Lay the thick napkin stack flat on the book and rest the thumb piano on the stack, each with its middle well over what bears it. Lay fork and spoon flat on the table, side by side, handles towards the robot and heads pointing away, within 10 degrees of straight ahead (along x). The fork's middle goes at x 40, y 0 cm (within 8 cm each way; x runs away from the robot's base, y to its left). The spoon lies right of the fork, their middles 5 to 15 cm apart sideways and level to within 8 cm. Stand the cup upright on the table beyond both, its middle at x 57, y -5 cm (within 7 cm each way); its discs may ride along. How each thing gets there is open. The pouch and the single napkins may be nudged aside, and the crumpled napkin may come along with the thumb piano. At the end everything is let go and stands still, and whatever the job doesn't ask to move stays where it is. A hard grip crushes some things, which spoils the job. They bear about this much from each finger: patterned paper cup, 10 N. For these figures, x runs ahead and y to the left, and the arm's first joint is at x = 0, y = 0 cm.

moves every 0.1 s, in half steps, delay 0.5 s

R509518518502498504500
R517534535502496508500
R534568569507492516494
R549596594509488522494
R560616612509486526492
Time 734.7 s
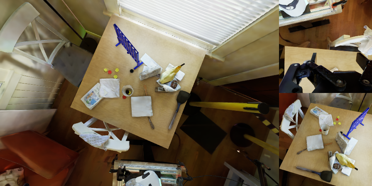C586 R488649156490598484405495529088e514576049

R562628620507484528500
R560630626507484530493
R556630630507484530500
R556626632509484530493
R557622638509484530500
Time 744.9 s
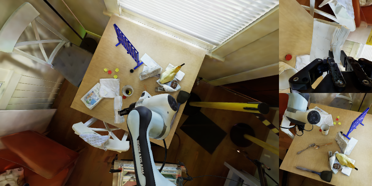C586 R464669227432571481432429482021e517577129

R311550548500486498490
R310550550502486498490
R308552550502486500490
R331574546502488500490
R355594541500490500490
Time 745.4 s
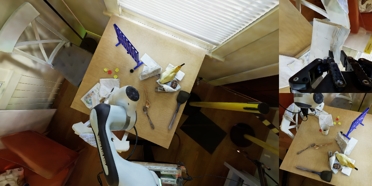C586 R429674229436572474433431473021e507585140

R403618533
R439630526
R495612538
R536588551
R566562562
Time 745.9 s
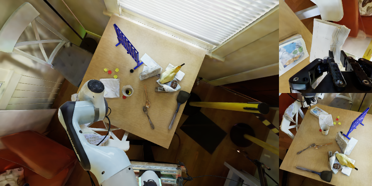C586 R395680232440573468435432466021e493601151

R584548565
R590546561506496500490
R590552555506494498490
R584560547506494496490
R577566543506494494490
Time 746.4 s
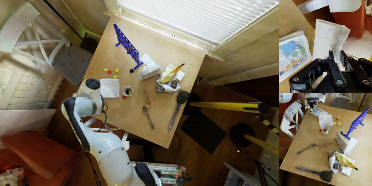C586 R389699236441573466434432467021e487617158

R571574540504492496490
R565576538504492498490
R553578532504492500490
R545578529502492500490
R533574521502492502490
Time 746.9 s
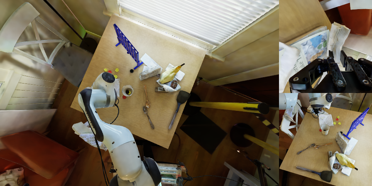C586 R407705247441575469433434467021e493621162

R523570515502492502490
R508550508504494502516
R496530500504494500516
R488514494504494500535
R484506495504494500527
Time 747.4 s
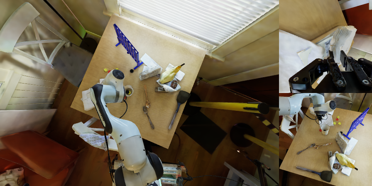C586 R418715253443576470431436466021e496628165

R486508492504494500518
R490510494502494500510
R496512494
R498512496
R500514494
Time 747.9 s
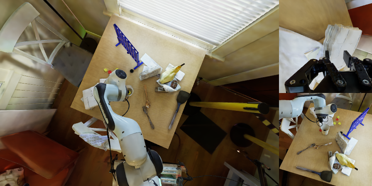C586 R420719254443576469432435466042e497633166

R500516494
R500516494
R500516496
R502512498
R502508502
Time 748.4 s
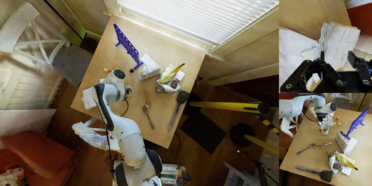C586 R418718254443576470432435465056e496633166

hold
R500498504
R498498502
hold
hold
hold
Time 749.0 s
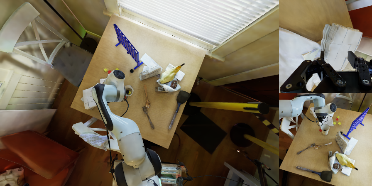C586 R418720253444577468433436464056e495633166

R518494509
R537486521
R551448530
R561414534
R573380526502502500500
R582360513504502494500
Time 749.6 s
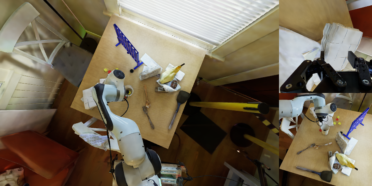C586 R418720253444577469433436463056e495634166

R599388481505504484500
R589426461505504482500
R612464422505504472500
R635498396511506466495
R660516373515506459495
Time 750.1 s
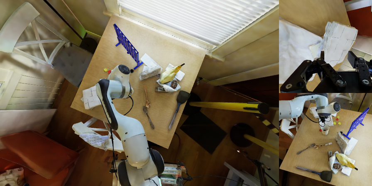C586 R427709259443577470433436463056e499632167

R677528342513506458494
R688558302504506454500
R695590277500506452500
R698606265500506452500
R692614260500504454494
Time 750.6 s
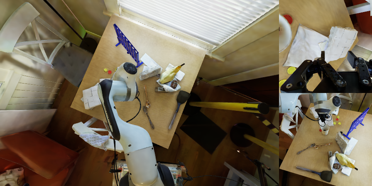C586 R444695261451585480425447460053e504612160

R682614260501502458494
R663616271501502464492
R648602303505500470500
R629580344511500476492
R618566372513498480500
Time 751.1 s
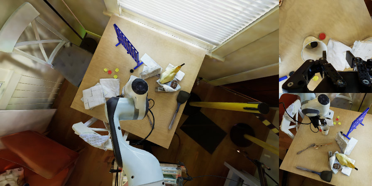C586 R474693250473596494413473459047e509588144

R591548397512498486495
R567536418510498488500
R536514443508496494500
R513500462506496496500
R499490472506496498500
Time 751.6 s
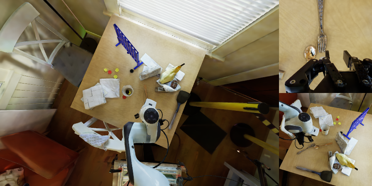C586 R505715220494600495408492461036e513577130

R497486476506496500500
R497486478506496500500
R497488476
R497490476
R495494480
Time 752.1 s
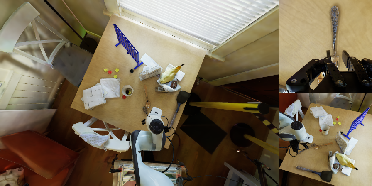C586 R516723211500600497408499461032e515576128

R498498486
R498500494
hold
R500504504
R500504506
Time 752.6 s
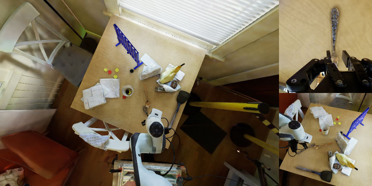C586 R516721209500600500409500460032e515575126

R500504506
R500504506
R500504506
R500504506
R500504506
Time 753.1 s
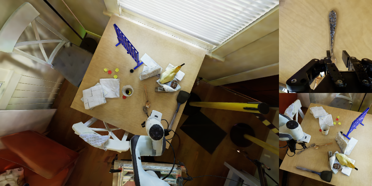C586 R516720207500600500409500459032e516574124

R500504506
R502526502
R502550500
R504574496
R502590492498498500500
R502582492
R500568494
R500550500
R498538504
R498522506
R498512506
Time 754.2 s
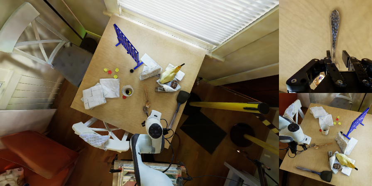C586 R517730207501600500409501459032e515577130

R498504506500498502468
R500502504500498502468
R500500502500500502472
R500502500500500502481
R500502498500500502490
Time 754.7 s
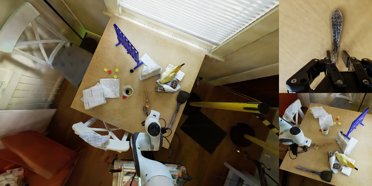C586 R517738206501600499409501459032e515582137

R500502498500500500490
R500502498500500500491
hold
hold
hold
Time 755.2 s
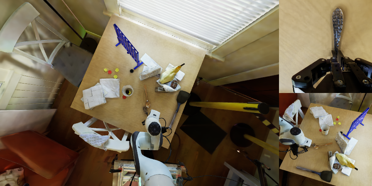C586 R517739207500600500409500458010e515582138

hold
R500476498
R500452498
R500432498
R500414496
R500424494
R502442490
R503462484
R505476482
R505480480
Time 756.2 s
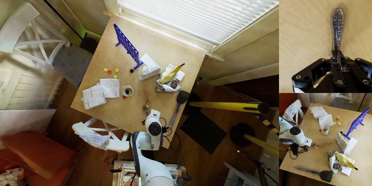C586 R516737207500600500409500458010e515581137

R505482484
R504482488
R500488494
R498494496
hold
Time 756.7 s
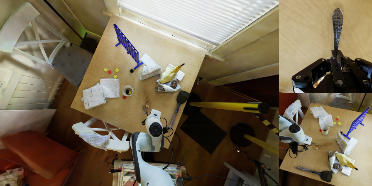C586 R516730208499600501409499458010e515578132

hold
R500504504
R502504504
R502504504
R502504504
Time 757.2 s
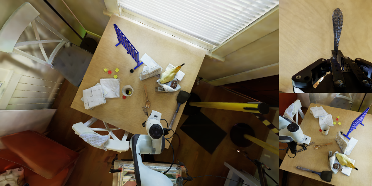C586 R516727206500600500409500458010e515576128

R500504504
R500504504
R500504504
R492506494500512500491
R485510482500526500491
R473514463500546500491
R462518447500560500491
R458522439502566500491
R458522437504566502491
R470528453504550502491
